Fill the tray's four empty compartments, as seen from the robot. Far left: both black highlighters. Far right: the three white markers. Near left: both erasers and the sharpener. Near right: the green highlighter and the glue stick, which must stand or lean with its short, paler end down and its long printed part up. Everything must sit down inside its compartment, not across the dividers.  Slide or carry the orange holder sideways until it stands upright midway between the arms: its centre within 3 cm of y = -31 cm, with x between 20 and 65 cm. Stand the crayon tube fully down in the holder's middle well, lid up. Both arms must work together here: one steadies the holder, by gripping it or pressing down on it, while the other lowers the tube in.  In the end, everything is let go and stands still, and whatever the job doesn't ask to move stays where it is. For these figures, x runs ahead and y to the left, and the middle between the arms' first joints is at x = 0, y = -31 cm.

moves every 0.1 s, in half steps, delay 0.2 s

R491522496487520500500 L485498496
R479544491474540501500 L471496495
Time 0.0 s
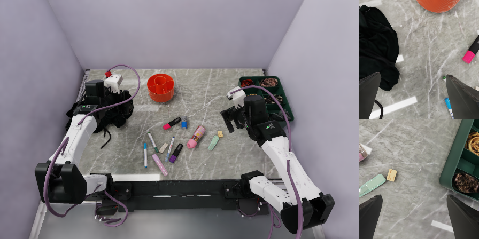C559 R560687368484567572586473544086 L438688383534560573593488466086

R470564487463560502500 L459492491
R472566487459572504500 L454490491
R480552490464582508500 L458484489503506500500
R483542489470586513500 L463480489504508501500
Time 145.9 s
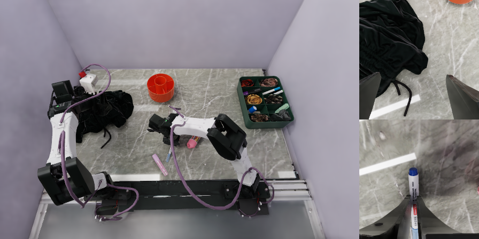C559 R494736359509595531597498477010 L416685379534559573593488466086

R498442503
R500464500
R496468502
R494466505
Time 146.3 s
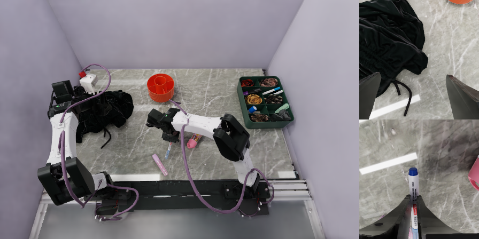C559 R494728360508595532597500477010 L416685379534559573593488466086

R491468506504502505490
R491474506504500505490
R495482504
R499492502
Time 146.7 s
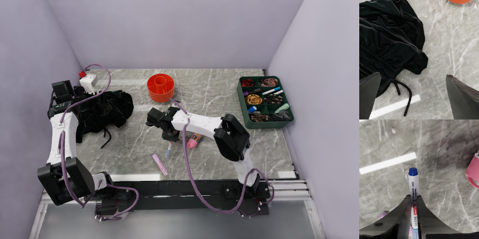C559 R493725360507594532597501477010 L416685379534559573593488466086

hold
hold
hold
hold
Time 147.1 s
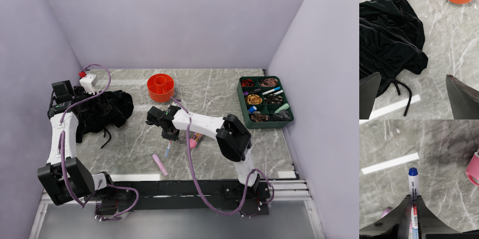C559 R493724360506594533597502477010 L416685379534559573593488466086

hold
R528492516507508498490
R555482530511516496490
R600466551519528492490
R635458570524536488490
R661456585528544483490
R667458587529544479490
R668464583527544475490
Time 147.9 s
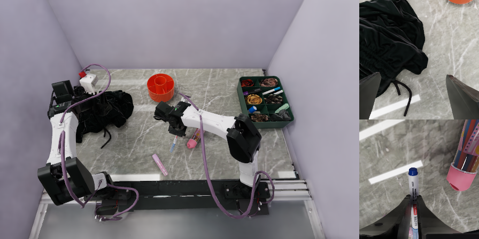C559 R507715369511591541593505464010 L416685379534559573593488466086

R669468578523542473490
R672470575522542471490
R673470573521542469490
R674468572520542467490
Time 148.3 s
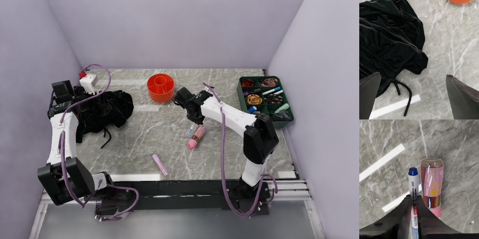C559 R530707382527583548583506444010 L416685379534559573593488466086

R674470572519540465490
R671470572517538465490
R668464577518538463490
R667460581519538465490
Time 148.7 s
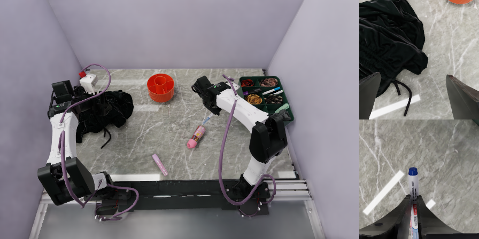C559 R556701393547575547569503427010 L416685379534559573593488466086

R663458589519538465490
R662470591516540462490
R662482591510540460490
R665488587507540460490
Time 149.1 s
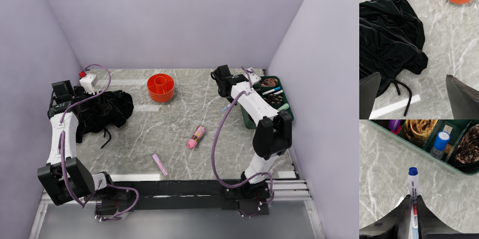C559 R581693404565563543552504415010 L416685379534559573593488466086

R666488586506540459490
R670486584505540461490
R670488581503542460490
R668490577502542461490
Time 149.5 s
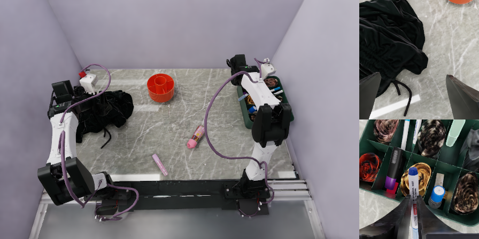C559 R605689416581550531535502406010 L416685379534559573593488466086

R662494571497542460490
R642500558494536465490
R625506544493532470490
R595528524489522479490
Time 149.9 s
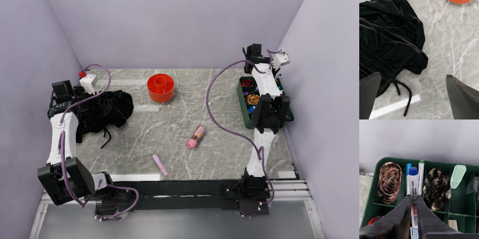C559 R629686429592536517516504401010 L416685379534559573593488466086

R575542517486514485490
R550564507487508490490
R537576508490506493490
R523594503492506494490
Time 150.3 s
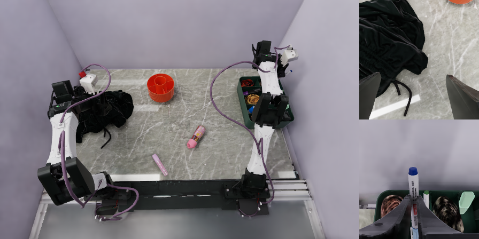C559 R640687433595529510509502400010 L416685379534559573593488466086

R516602499492506494490
R510594497494506495490
R504584498496506495490
R500572497496506495490
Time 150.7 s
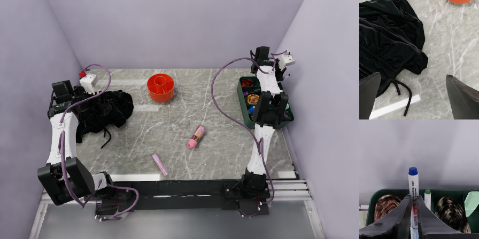C559 R641697433595529509509499400010 L416685379534559573593488466086

R495572496496506495490
R492570497495506496490
R492572497494506495490
R496568495492506497490
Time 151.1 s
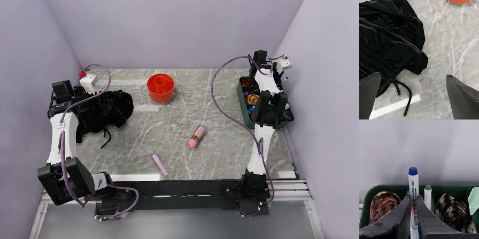C559 R640701434595528509509501400010 L416685379534559573593488466086

R500560493491506496490
R504552491491506496490
R506548489491504496490
R504548491490504497490
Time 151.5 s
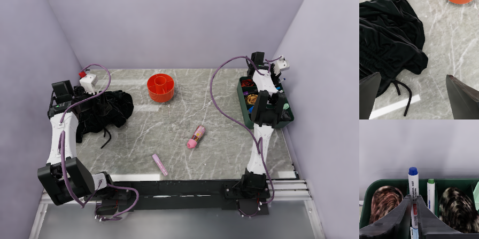C559 R639703434596528509508502400010 L416685379534559573593488466086

R504548491490504497490
R505536494491504496490
R504526495494502498490
R504512495
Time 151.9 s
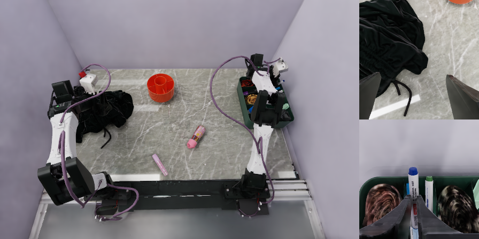C559 R639707433596528507507499400010 L416685379534559573593488466086

hold
hold
R501494498
R501496498
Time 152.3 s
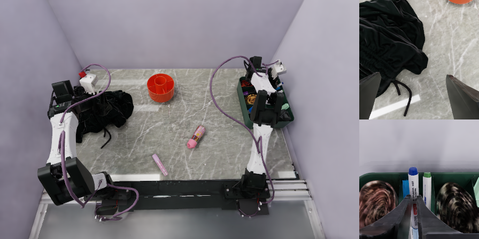C559 R639710433596527506507498400010 L416685379534559573593488466086

R501496498
R501494498
R501494498
R501494498
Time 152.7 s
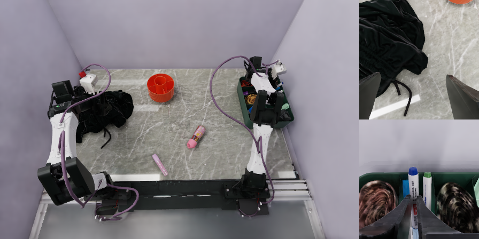C559 R639710433596527506507498400010 L416685379534559573593488466086

R501494498
R500494500
R500494500
R500494500
R500494500
R500494500
R500494500
R500494500
R500494500501500498514
R500494500500500500512
R500494500501500498511
R502494501
R502494501
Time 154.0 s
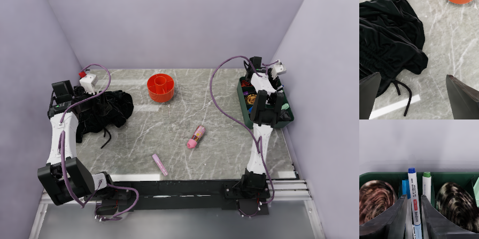C559 R639710433596527506507497400021 L416685379534559573593488466086

R502494501
R500494500
R500494500
R500494500
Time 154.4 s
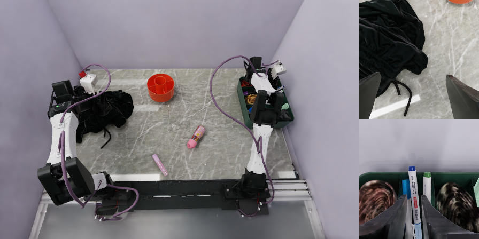C559 R639710433596527506507497400021 L416685379534559573593488466086

R500496500
hold
hold
hold
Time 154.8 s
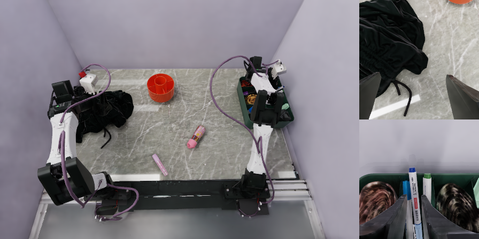C559 R639709433596526506507498400021 L416685379534559573593488466086

hold
R487474490499496502525
R475448481499490502525
R432440454500474503517
R393442439505456504500
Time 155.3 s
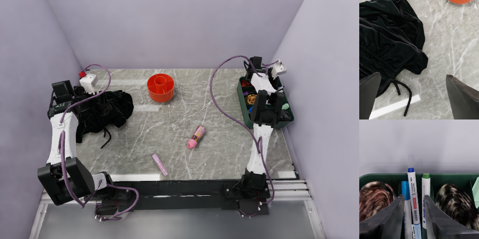C559 R639708431596527506507496400045 L416685379534559573593488466086

R359458431508442506500
R346470445511434508500
R347484454513432510500
R351496452507432510500
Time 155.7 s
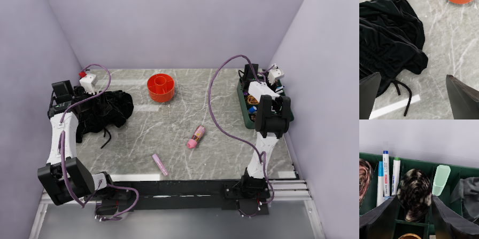C559 R621699414593527525527493404046 L416685379534559573593488466086

R350500446504432511500
R347498444503432510500
R343502439500432510500
R342510433498432509500
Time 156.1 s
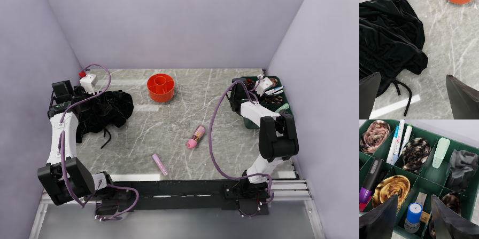C559 R598696400581528552555497417046 L416685379534559573593488466086

R343518426494432508500
R345526420491434506500
R346532415488434503500
R347540411486436502500
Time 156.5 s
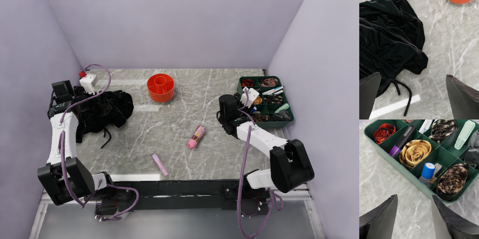C559 R574693387558527577580501439046 L416685379534559573593488466086

R350546406484438501500
R355548403484442498500
R361550399485446496500
R366552396486448495500
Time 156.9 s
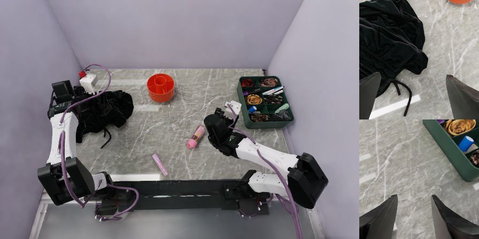C559 R548694372526530592596502472046 L416685379534559573593488466086

R367552397489450494500
R368552400490450493500
R364550402492450494500
R358542402492450497500
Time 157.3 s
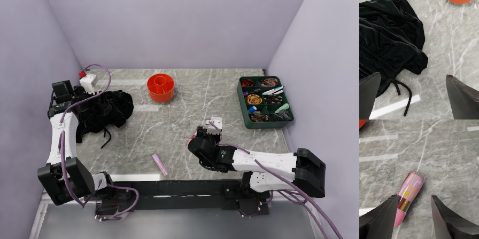C559 R525701355497534594600499503046 L416685379534559573593488466086

R348534402494448501500
R335528400494448505500
R337530404492446507500
R340534403491446506500
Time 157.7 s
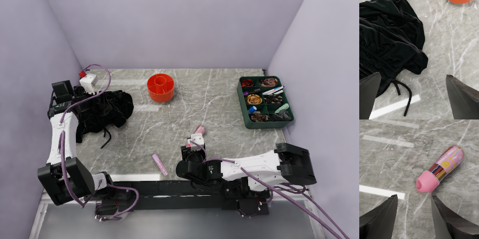C559 R507707339474535590595495529046 L416685379534559573593488466086

R366542421491452506500
R385546433491458506500
R413546452491464506500
R432548464492468504500
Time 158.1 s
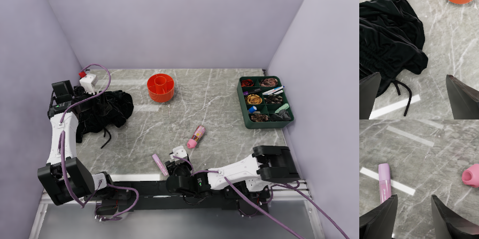C559 R490713327456537582587495549046 L416685379534559573593488466086

R453540472492476504500
R470538477493482500500
R477532480494486498500
R479530481494488495500
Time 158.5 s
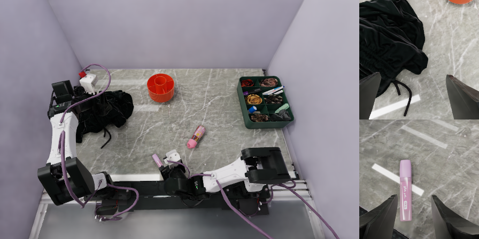C559 R484715325448536578583499556046 L416685379534559573593488466086

R483532482495488494500
R485534484495488494500
R486528485495490494500
R491516488495492496500
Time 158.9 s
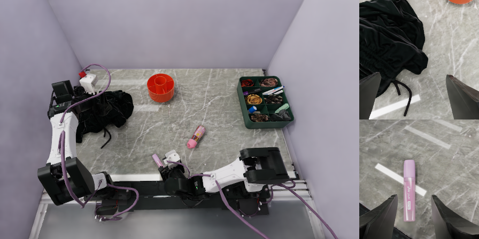C559 R483717324447537576582499558046 L416685379534559573593488466086

R493506492
R495500496
hold
hold
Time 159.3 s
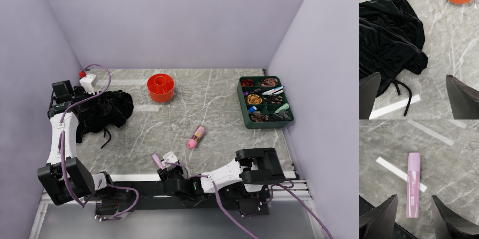C559 R482719322445539573580499561046 L416685379534559573593488466086

hold
R497520500502504501500
R494536498502506501500
R494538498502506501500
R496532502502508504500
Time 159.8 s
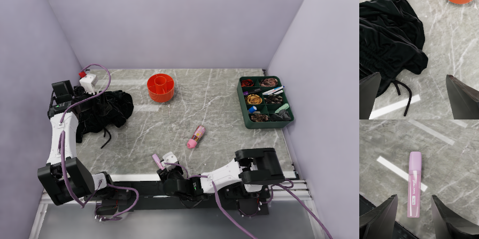C559 R481722322445540573579498561046 L416685379534559573593488466086

R496516505500510510500
R497514508502510511500
R501510508502510511500
R503508510503510510500
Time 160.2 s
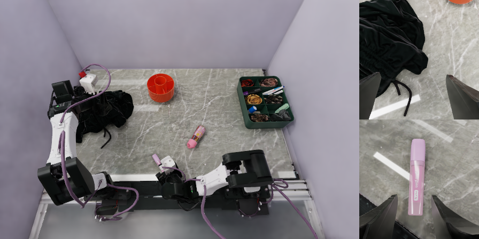C559 R481729321445542573579496561046 L416685379534559573593488466086

R504508511501510508500
R507512510502510507500
R510510510502508504500
R510510510502508504500
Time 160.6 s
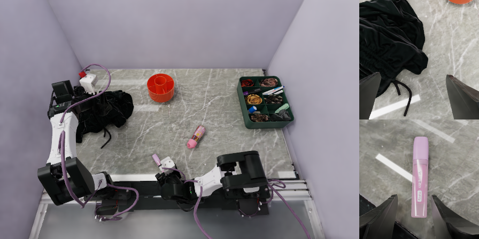C559 R480731321445541573579498561046 L416685379534559573593488466086

R510510513502508504500
R509510512502508504500
R512508511503508502500
R512502511502508504500
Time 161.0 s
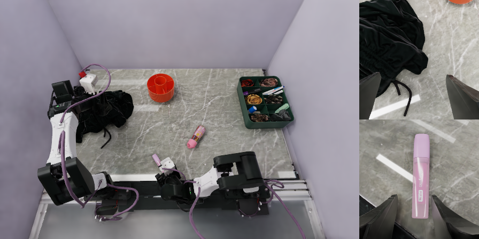C559 R479733321445540573579499561046 L416685379534559573593488466086

R512498511502508504500
R513498512503508502500
R513498512503508502500
R512498511503508502500
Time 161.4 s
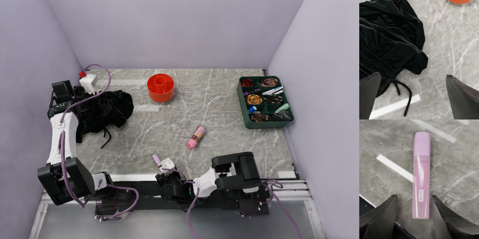C559 R479733321445540573579499561046 L416685379534559573593488466086

R508498509502506501500
R504498505
R502500504
hold
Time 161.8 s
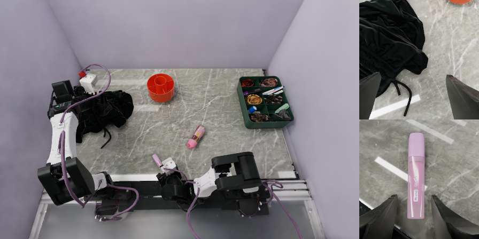C559 R481733322446539575581499558046 L416685379534559573593488466086

hold
R500500503500500500460
R500502503500500500460
R502502501500500500467
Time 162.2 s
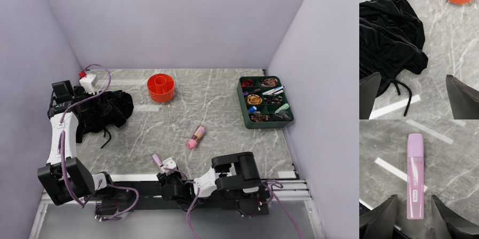C559 R481733322446538575581499558033 L416685379534559573593488466086

R500500500500500500479
R500500500500500500479
R500500500500500500479
R500480500
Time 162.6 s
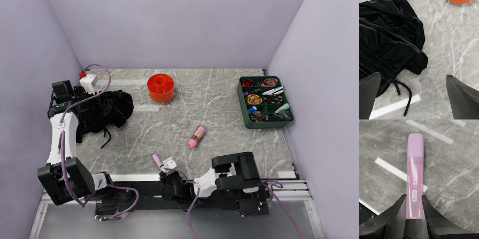C559 R481733322446538575581499558021 L416685379534559573593488466086

R500460500
R500426500
R497394500
R493406500
R488436499
R491472498
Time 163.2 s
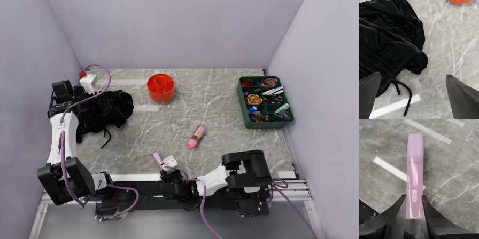C559 R482723322446538575581500558021 L416685379534559573593488466086

R494488498
R490484497
R486480499
R486480499
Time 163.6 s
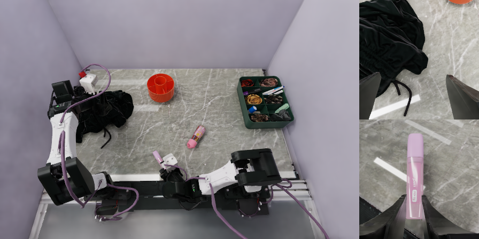C559 R482722322447539575581497558021 L416685379534559573593488466086

R487482500
R494488498
R498492499
R500492500
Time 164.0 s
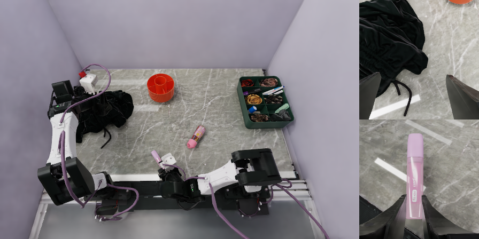C559 R481720322447539575581498558021 L416685379534559573593488466086

R499492502
R499494502
hold
hold
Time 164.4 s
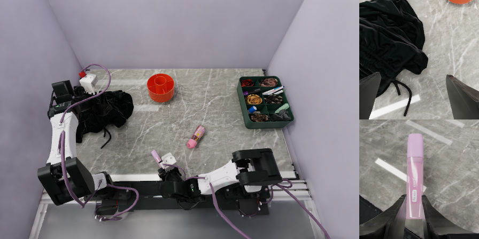C559 R481719322447539575581499558021 L416685379534559573593488466086

hold
R526490515493498492490
R554480531487498488490
R594466551477494475490
R624474559469490464490
